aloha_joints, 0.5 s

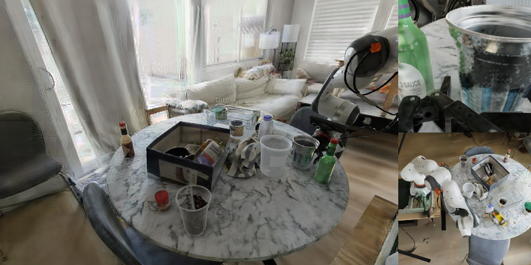R joints -38 55 -18 -93 48 71 13, 383 -221 46, 1 97 -23, 100 -2 -2, 88. Camera 117 507 506, 71 -54 -45, -61 -79 -3
[-0.660, 0.958, -0.310, -1.619, 0.836, 1.231, 0.234, 1.00]

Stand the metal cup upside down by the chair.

[-0.665, 0.958, -0.308, -1.622, 0.868, 1.239, 0.237, 1.00]
